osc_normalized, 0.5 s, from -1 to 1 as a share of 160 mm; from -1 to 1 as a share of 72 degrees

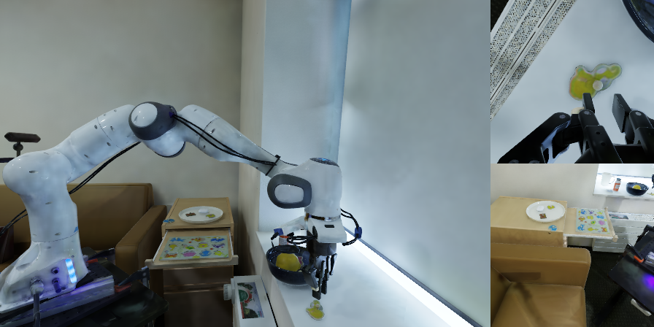R 379 -649 93, 0 0 -100, 98 -18 0, 27. Camera -204 -851 506, 79 60 -13, 61 -79 0

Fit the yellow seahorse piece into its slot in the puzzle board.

[-0.001, 0.002, -0.003, 0.000, 0.000, 0.000, 0.40]
